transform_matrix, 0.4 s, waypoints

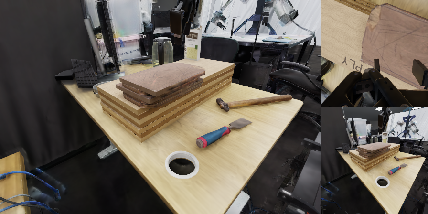R 516 166 306, 38 -22 -90, -34 87 -35, 55. Camera 164 513 357, 70 -51 -50, -61 -79 -4
matrix: -0.862 -0.339 0.376 0.516 -0.438 0.872 -0.219 0.166 -0.254 -0.354 -0.900 0.306; gripper: 0.055

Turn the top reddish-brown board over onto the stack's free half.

matrix: -0.574 -0.478 0.665 0.480 -0.788 0.543 -0.290 0.184 -0.223 -0.691 -0.688 0.288; gripper: 0.054
